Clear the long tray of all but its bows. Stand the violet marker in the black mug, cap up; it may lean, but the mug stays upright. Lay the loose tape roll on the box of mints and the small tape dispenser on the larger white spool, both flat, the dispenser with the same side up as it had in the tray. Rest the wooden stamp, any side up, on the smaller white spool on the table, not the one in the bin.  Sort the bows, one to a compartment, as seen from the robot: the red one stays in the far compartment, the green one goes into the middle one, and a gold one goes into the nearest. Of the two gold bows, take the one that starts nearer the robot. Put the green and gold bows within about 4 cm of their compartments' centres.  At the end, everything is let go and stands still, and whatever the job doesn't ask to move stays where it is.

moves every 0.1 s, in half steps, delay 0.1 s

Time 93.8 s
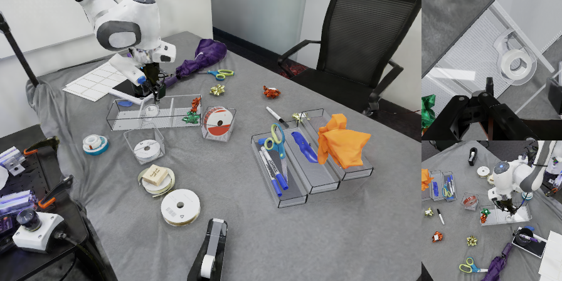C542 R436632455485598514430479568062e380489390

hold
hold
hold
hold
hold
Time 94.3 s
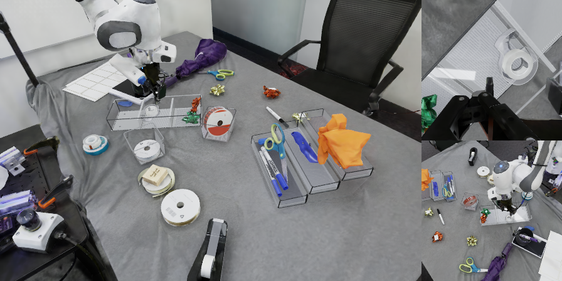C542 R437632455485598514430479569062e380489390

hold
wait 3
R498510500
R498520502
R498532506
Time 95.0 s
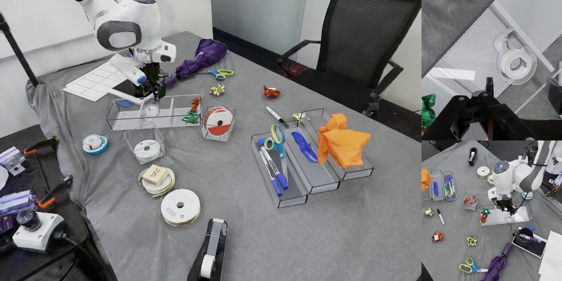C542 R436632456485598514430479568062e381489390

R500540508
R502544512
R505546516
R505546518
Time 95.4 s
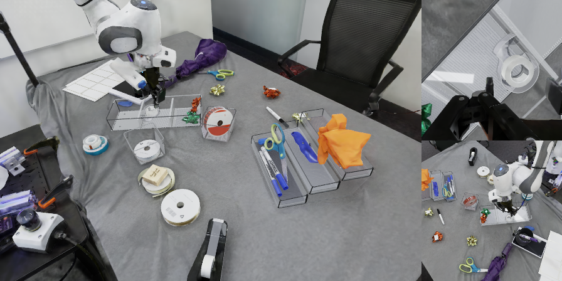C542 R435636455483598514430478568062e383491391

R503544518
R501540520
R499538520
R499532520
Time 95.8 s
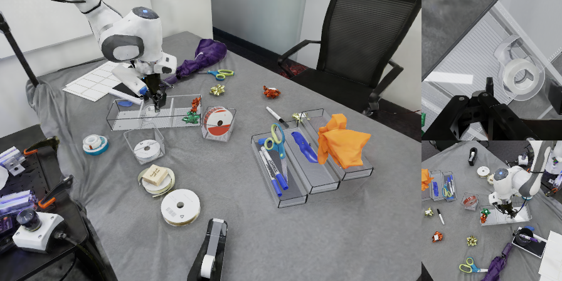C542 R434642456482597514430478568062e385494392

R501528518
R503524514
R506522512
R506522510
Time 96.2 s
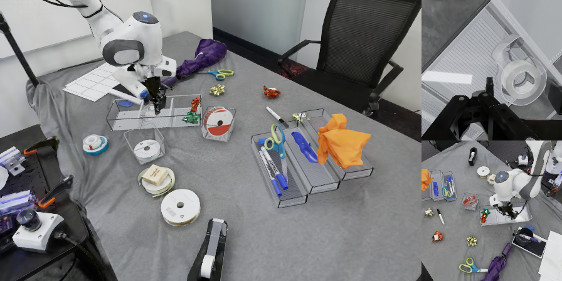C542 R433645458482597514430477568062e387496393

R506522508
R504520506
R504518504
R502516502
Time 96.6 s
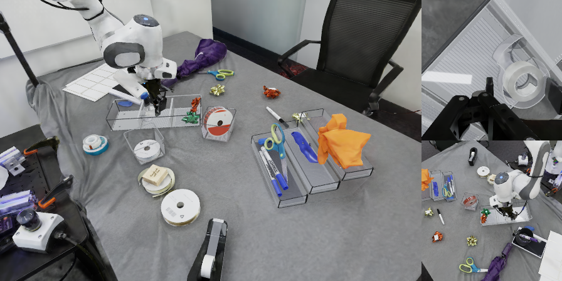C542 R433647458482597515430477568062e388497394

R500512500
R502510500
R502510500
R502510500
R502510500
R502510500
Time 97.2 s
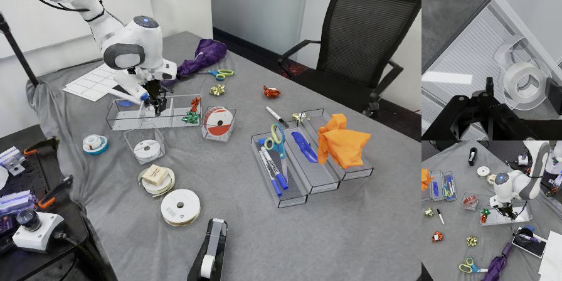C542 R433647458483597515430477568062e388498394

R500508498
R500504498
hold
hold
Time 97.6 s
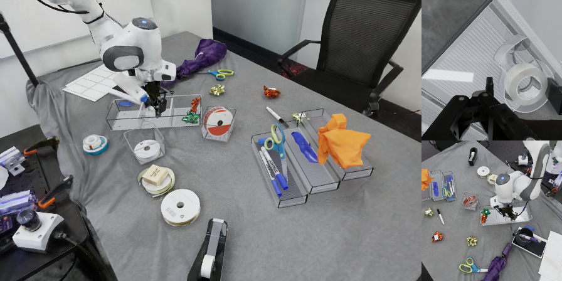C542 R433649458484598515430479568062e388498395

hold
hold
hold
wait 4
R500498498500500500479
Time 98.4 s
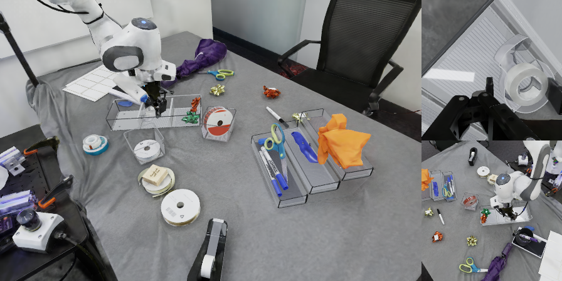C542 R434649458485598514430479568062e388498395

R500498498500500500479
R500498496500500500484
R498500496500500502488
R498500498500500502488
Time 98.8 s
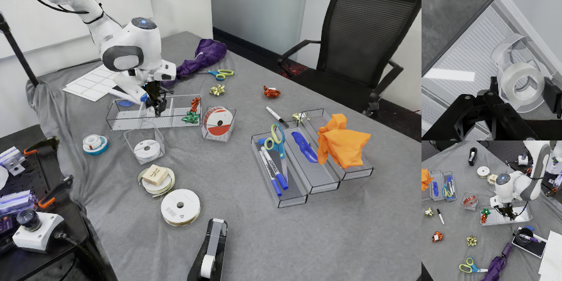C542 R434649458485598514430479568053e388498395

R498500500500500502488
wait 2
R502488496
R504478492
R508456488
R509434484
R507412484
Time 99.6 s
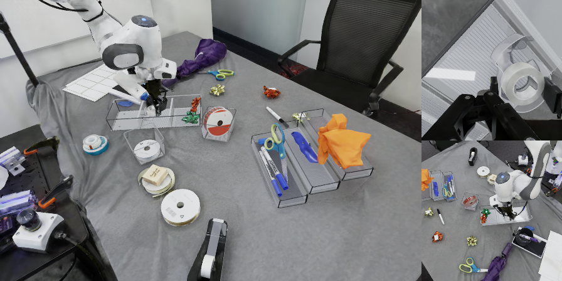C542 R435646457485598515430479569053e387496394

R505396484
R498386488
R492384490
R488386492
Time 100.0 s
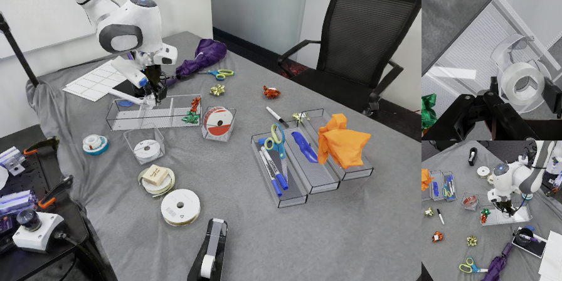C542 R437632456486598515430479569053e380490391

R488390492
R488400492
R490410492
R490440492
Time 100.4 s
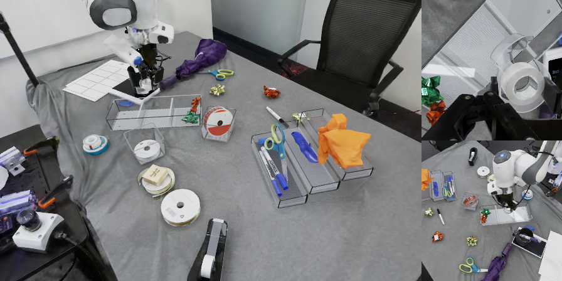C542 R437616456486598515430479568053e372483387

R492468494
R492490494
R494502496
R494502498
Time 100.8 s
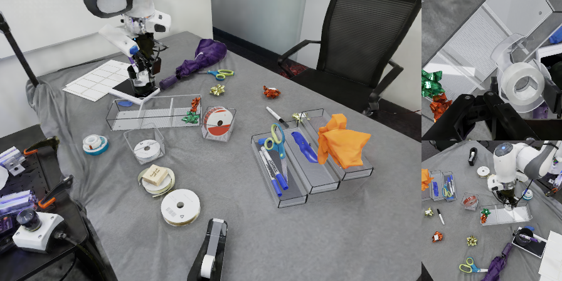C542 R436610456486598515430480568053e368480385

R496500498
R498500500
hold
hold
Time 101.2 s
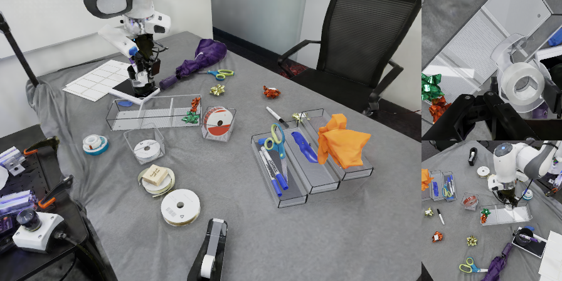C542 R436610455485598515430479568053e368480384

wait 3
R504500502
R504500502
R504500502
R523504479500506500490e508502496
R571516415500524500490e521506481
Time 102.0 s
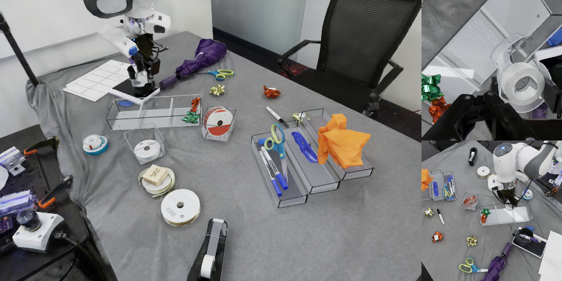C542 R436610455484598515430479568053e369480384

R633532319500548500490e540510457
R618532334502542500490e537510461
R641546259502558500490e548514442
R639554195504572498490e551518426
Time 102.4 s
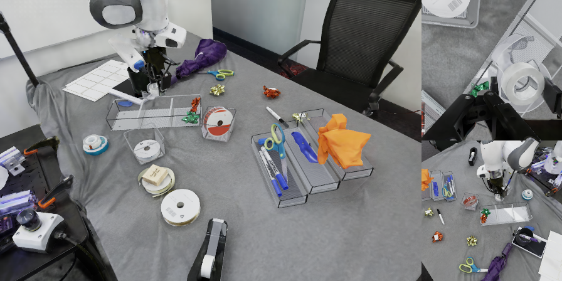C542 R450612433486598516446479581053e372481378

R605544260502556496490e538516441
R589550205502564494490e537518425
R559550192500566494490e531518421
R538540273500550494490e522514443
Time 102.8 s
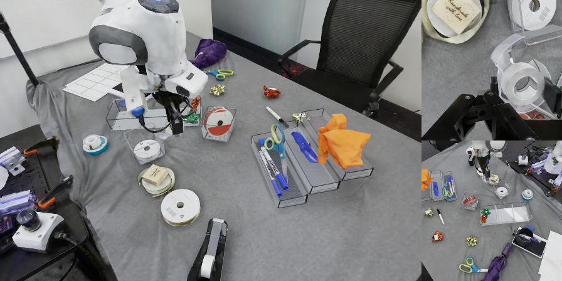C542 R466618390492597521477478595053e378482368

R516538276498546494490e516512445
R508530342496534494490e511510460
R507520406496520492490e509506478
R508514456496508494490
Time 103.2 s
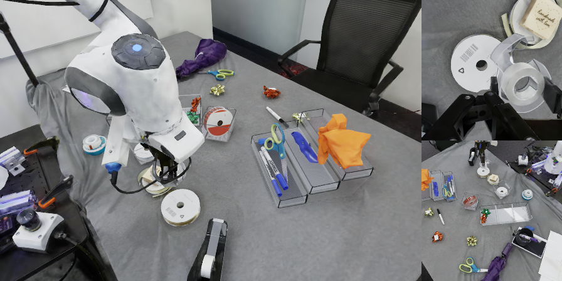C542 R468623356497598522502478598053e380484359

R508510488498502494490
R510508500498498494490
R510508500498498494490
R510508498498498494490
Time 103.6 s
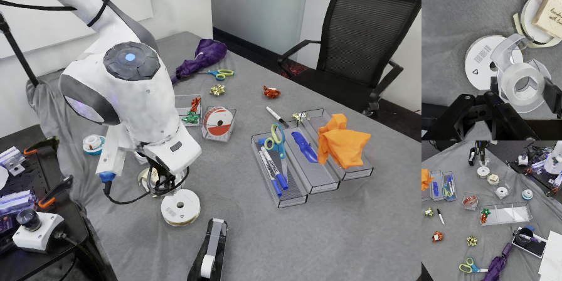C542 R468623353498598522505478597053e380484357

R508508498498498494490
R504508498
R500504498
R496502496
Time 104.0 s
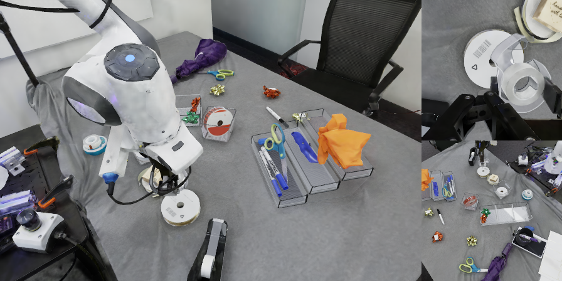C542 R470624353500598521503479598053e381485358

R494498496
R496498498
R496496500
R498496500
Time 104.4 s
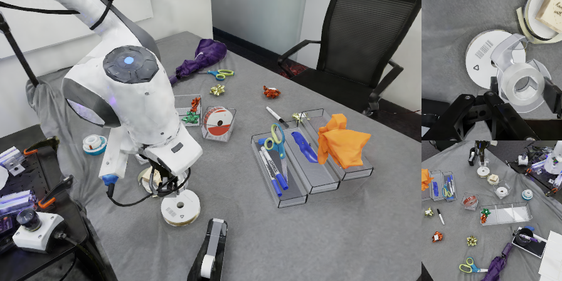C542 R469625353500598521503479598053e381485358

R498496502
R498496500
R498496500
R498496500
R504516498
R508536498
R514558497
R518576495
R520584495
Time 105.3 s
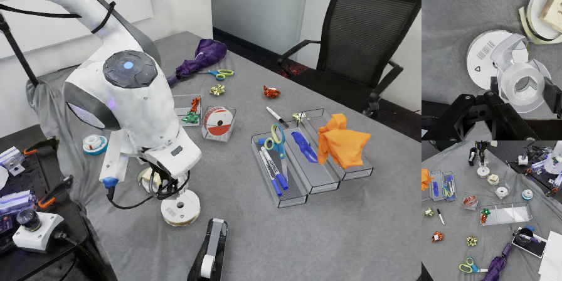C542 R469628352501598521503479598053e382486358

R524582497
R526570501
R528560501
R526546503
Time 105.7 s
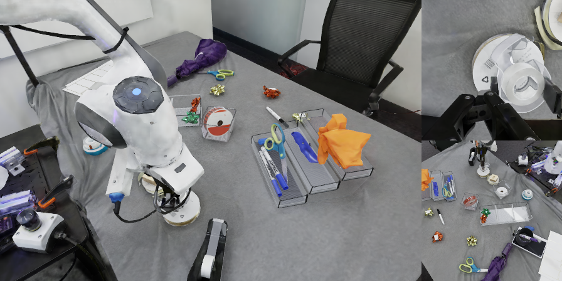C542 R469637351500598520503480598053e388491357

R524536503
R522528503
R520524503
R518522503
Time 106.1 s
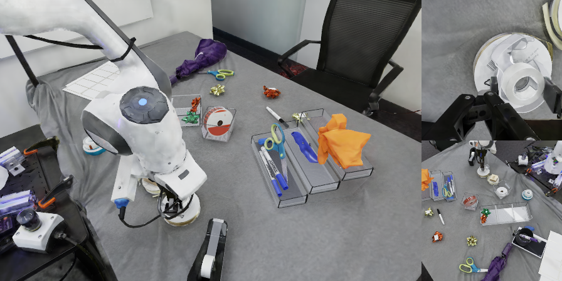C542 R470641351500598520503480598053e391493356

R518520505
R512518504502500500519
R508514504502500500519
R508514504502500500518
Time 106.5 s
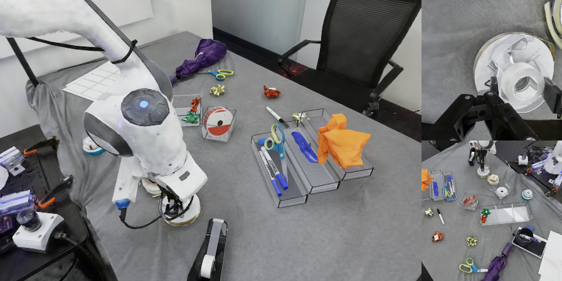C542 R470642351500598520503480598058e391494356

R508514504502500500509
R508498500
R508484498
R508454496
R506424494
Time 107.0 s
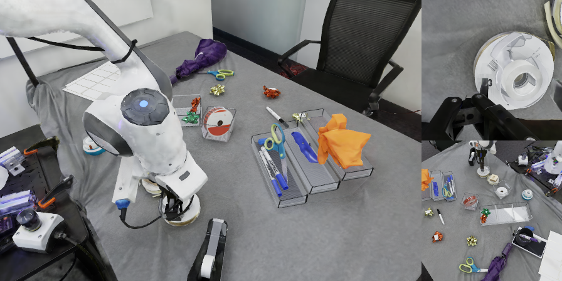C542 R471641351500598520503480598072e391493356

R502396496
R494380498
R488374500502500506500
R482374501500500506500
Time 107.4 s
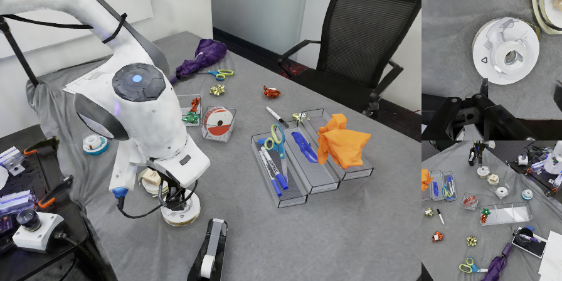C542 R474628350503598521502479598072e385488357

R478378501500502508500
R478382501500502508500
R478392499498502508500
R480402497498502508500
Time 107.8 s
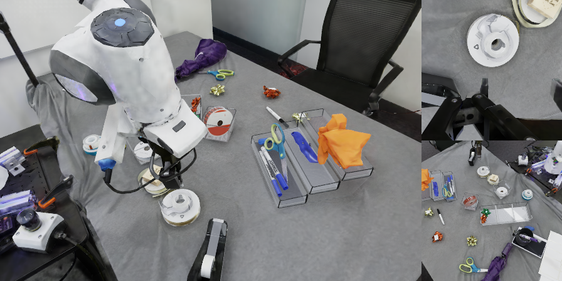C542 R474610351504597522502478598072e375481358

R482436497498502508500
R484466497498502510500
R486490495498502510500
R488504494496502510500
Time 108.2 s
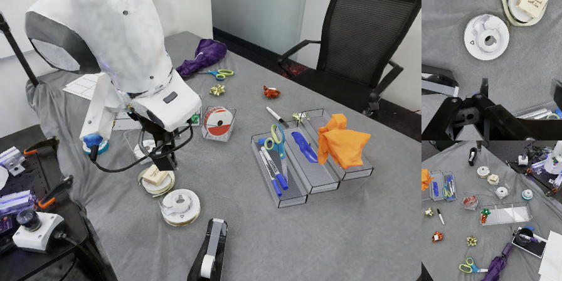C542 R473599351504597522501478597072e368477359

R490506494496502510500
R490506494496502510500
R494504496498502508500
hold
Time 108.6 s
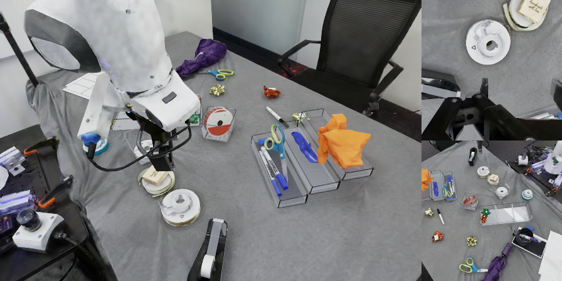C542 R471599351501598521503479598072e368477359

R506500496
R508500498
R508502498
R506502500
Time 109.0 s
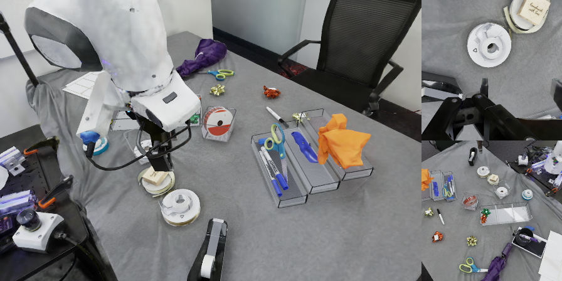C542 R471599350500598521504479598072e368477359

hold
hold
hold
hold
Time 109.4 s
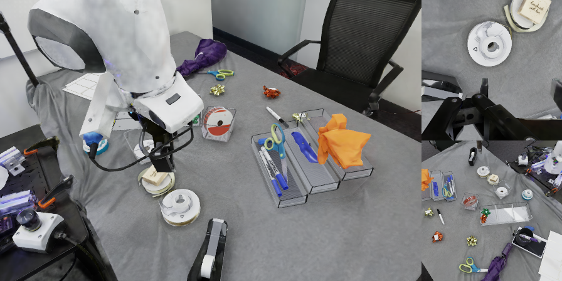C542 R472600350500598521503479598072e370478359

R510502512500496498500e504502502
R540508549496490496500e528512513
R586520607492478494500e561530528
R632536681486466492500e596556554
R663558760483456485500e625582585
R631556707486468488500e602572570
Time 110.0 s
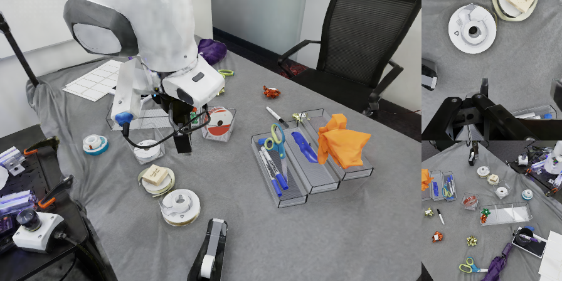C542 R481600366499599517492483598072e375481364

R627572755489462484500e607592594
R611584800489458480500e600612618
R590562731493468482500e575592593
R565576797495462480500e566612620
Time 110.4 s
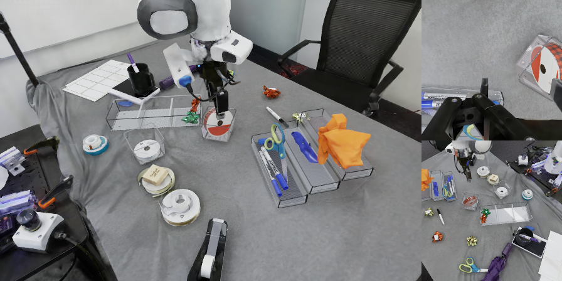C542 R496609407502599510470491595072e389492378

R547554698499474484500e543582582
R527564753499468480500e534602603
R497574792501464478500e522618621
R498558734503472482500e515596595
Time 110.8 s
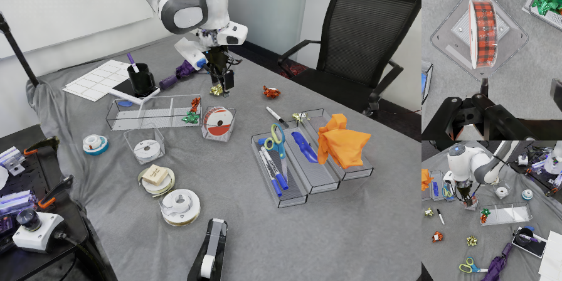C542 R498619444507599508454496589072e395505393

R473564745505472482500e502602600
R470558709507476482500e497594586
R482544663507482484500e498578564
R496528604506488488500e501556538
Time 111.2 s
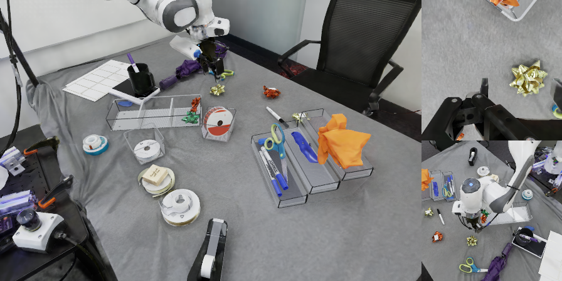C542 R490628480512599509441500580072e394517408

R512512550506496492500
R525502517506500494500
R528496505506500494500
R522496503506500496500
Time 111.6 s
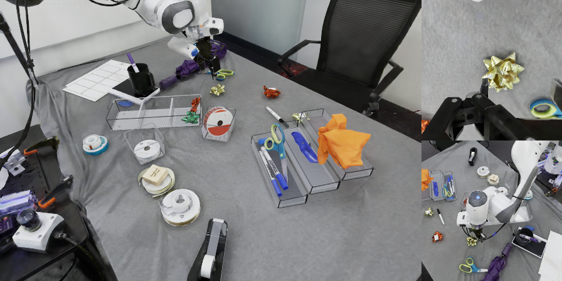C542 R489631489514599510438501578072e394523413

R516498505506500496500
R512500506506500496500
R506502506
R500502506
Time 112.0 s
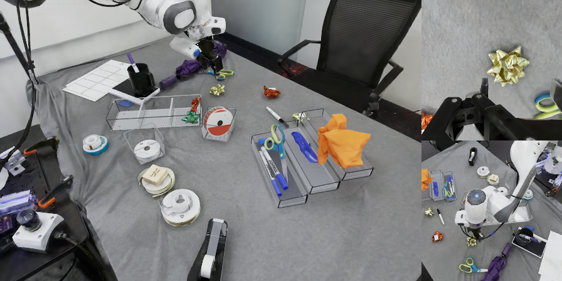C542 R491630489516598511438501579072e394523412

R496500504
R496500502
hold
hold
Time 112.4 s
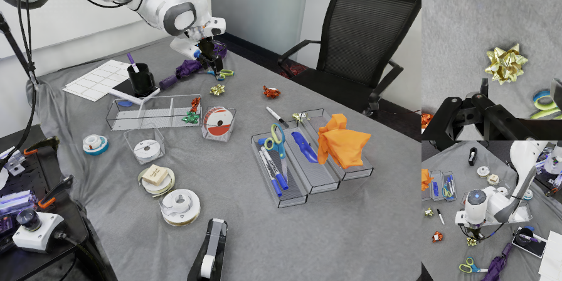C542 R491631490516598513438500579072e394524412

hold
R498498496
hold
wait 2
R496498498
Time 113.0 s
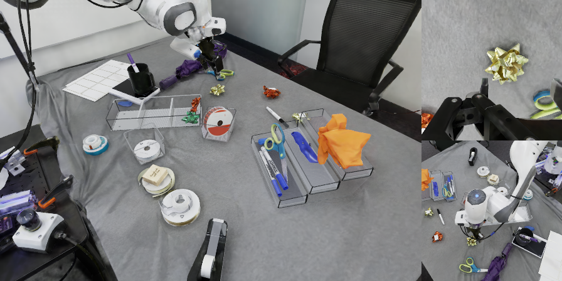C542 R491631490516598513438500578072e395524412

R496498500
R504512500
R512526500
R522544501
R532560505500502500500
R536566509
R536566513
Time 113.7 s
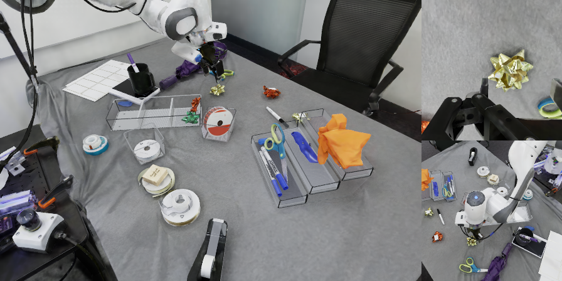C542 R492635488515598512438500579072e396527412

R529550515
R525542519
R523536519
R519528519
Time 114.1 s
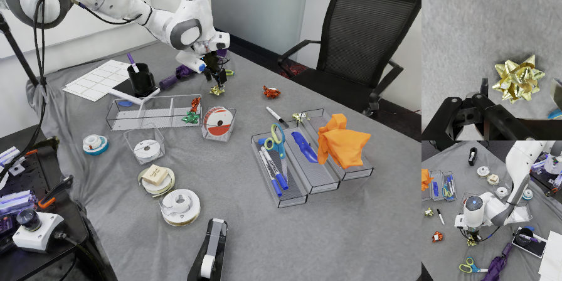C542 R495643489515598512439500579072e398534413

R517528517
R515526515
R515524515
R512524512
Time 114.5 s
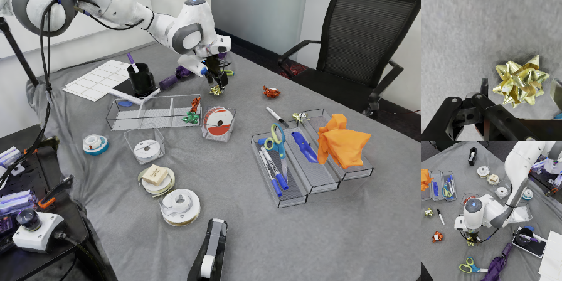C542 R496646490516598512439500579072e398539414

R510524510
R506518508
R504512506
R504506506
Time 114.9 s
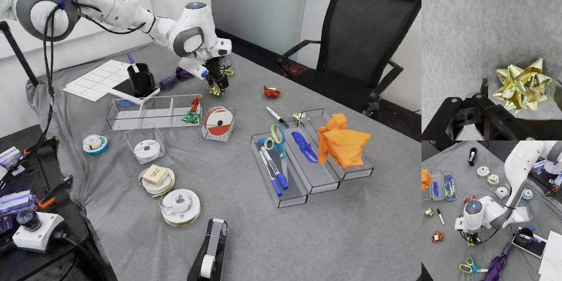C542 R496649490516598512439500579072e398541414

R502504504
R502504504500500500460
R502506504500500500460
R502506504500500500460
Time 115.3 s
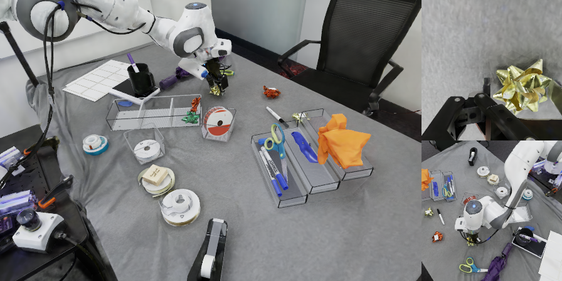C542 R496649490516598512439500579063e398541414

R502506504500500500460
R502506504500500500460
R502506504500500500463
R502506504500500500473
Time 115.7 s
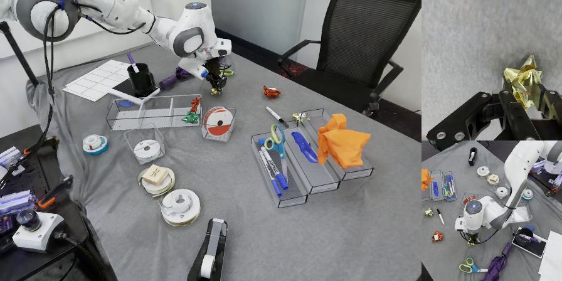C542 R496649490516598513439500579025e398541414

R500510500500500500477
R502510500500500500476
R502510500500500500476
R500510500
R500510500
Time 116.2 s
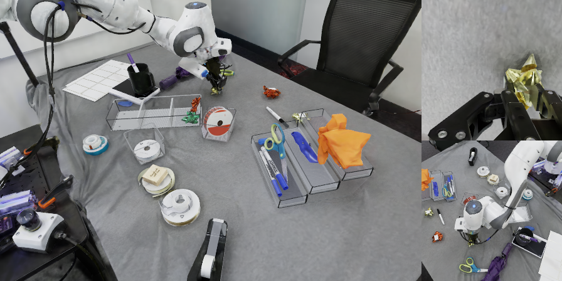C542 R496649490516598513439500579024e398541414

R500508500
R498508500
R498510498
R498508498
